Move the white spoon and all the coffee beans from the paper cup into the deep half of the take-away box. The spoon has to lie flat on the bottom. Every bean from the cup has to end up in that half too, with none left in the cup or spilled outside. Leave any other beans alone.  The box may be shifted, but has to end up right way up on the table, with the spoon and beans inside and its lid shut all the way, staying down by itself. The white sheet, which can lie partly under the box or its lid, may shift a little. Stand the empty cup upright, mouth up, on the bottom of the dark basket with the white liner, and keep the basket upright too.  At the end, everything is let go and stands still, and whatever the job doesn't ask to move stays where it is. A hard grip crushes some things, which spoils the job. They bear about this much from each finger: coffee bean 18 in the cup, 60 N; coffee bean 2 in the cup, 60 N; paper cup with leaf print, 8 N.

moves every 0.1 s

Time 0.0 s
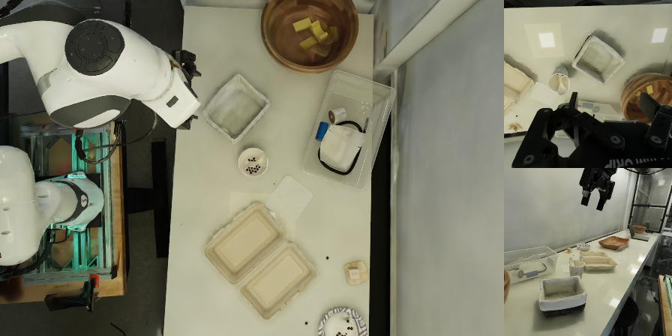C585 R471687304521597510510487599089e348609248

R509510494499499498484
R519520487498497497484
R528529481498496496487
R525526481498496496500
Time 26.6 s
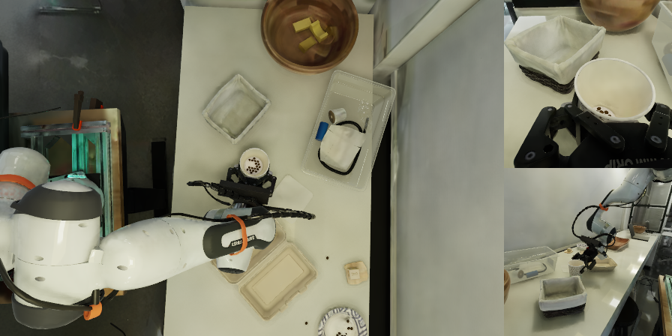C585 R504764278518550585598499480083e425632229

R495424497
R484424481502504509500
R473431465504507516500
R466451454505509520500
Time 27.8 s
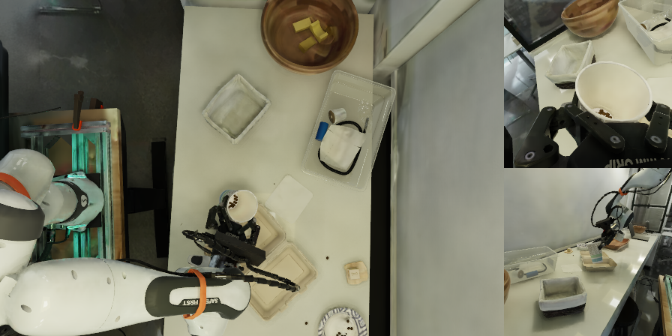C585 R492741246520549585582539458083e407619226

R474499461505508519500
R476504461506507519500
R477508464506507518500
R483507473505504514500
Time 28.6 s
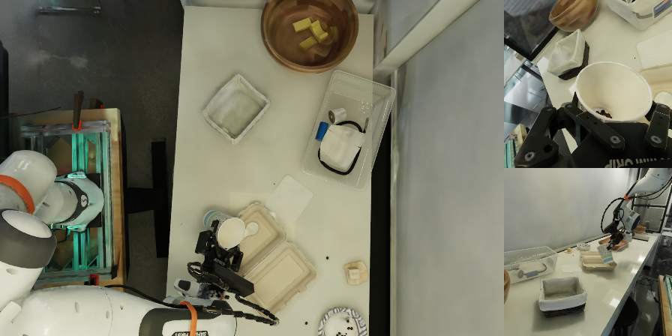C585 R484747230521549585564558450083e408621219

R492506486504500508500
R492504487504500507500
R493502490503499506500
R493501491503499506500
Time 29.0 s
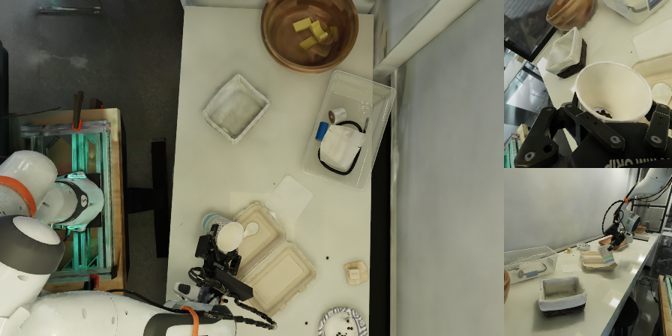C585 R483749227521549585561561450083e410623217

R493501491503499506500
R493501491503500506500
R492501491504500506500
R493500492503499505500
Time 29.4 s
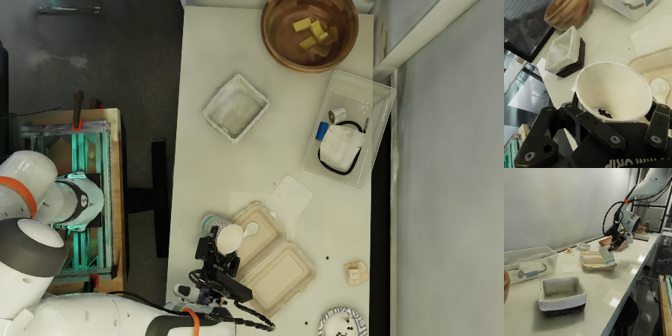C585 R482751225521549585559563449083e410624217

R494498494503499504500
R495497495503498504500
R495496496503498504500
R495495497503498504500
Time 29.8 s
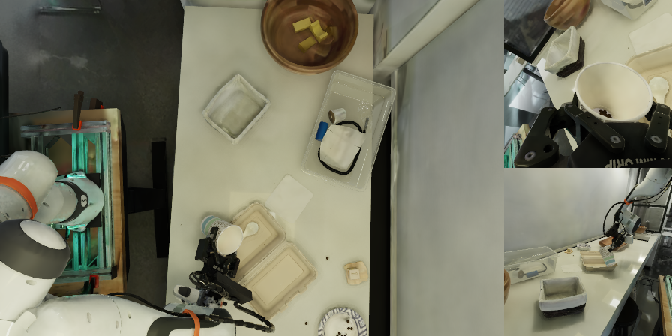C585 R482751225521548585558563449083e411625216

R494496497503498504500
R495496497502499503500
R497498498
hold
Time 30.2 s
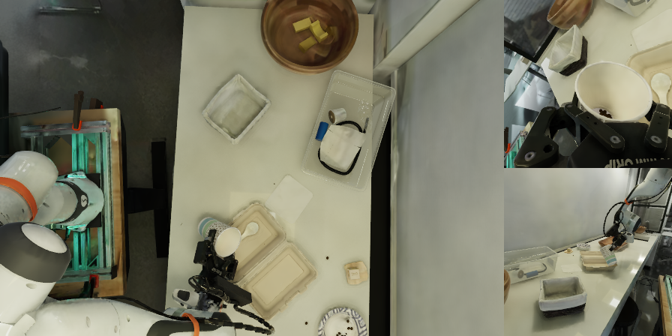C585 R481750224519547586557566451083e410625215

hold
R501500502
R501500502
hold
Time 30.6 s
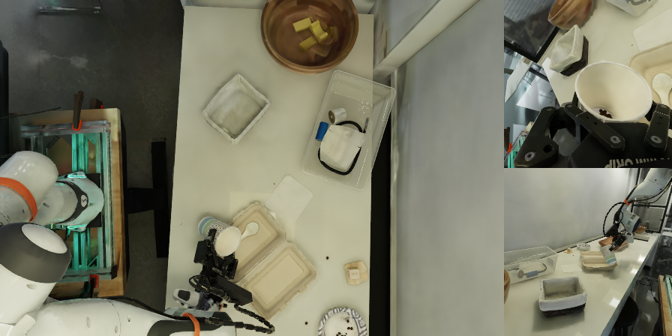C585 R481750224518547586557567452083e411625215

hold
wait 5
R501503499503500507500
R503506499507500514500
R504508498511500520500
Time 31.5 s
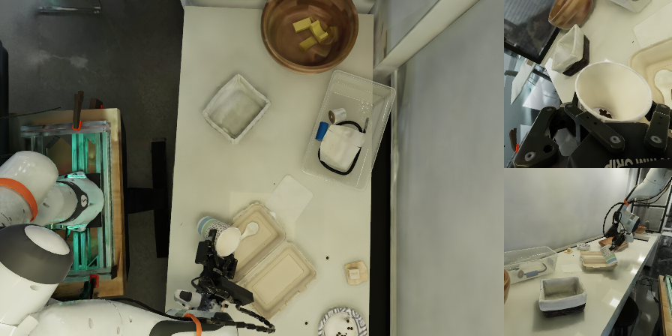C585 R481750224515546588551572453083e412627214

R506511497513499523500
R506513496513499525500
R507514495514499525500
R508513494514499525500
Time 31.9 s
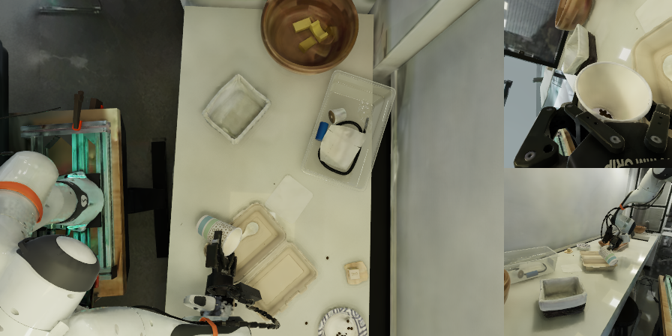C585 R482752224505537593532588464083e418635209

R508512493514500525500
R509511493513499525500
R509510493513499525500
R509508493513499524500
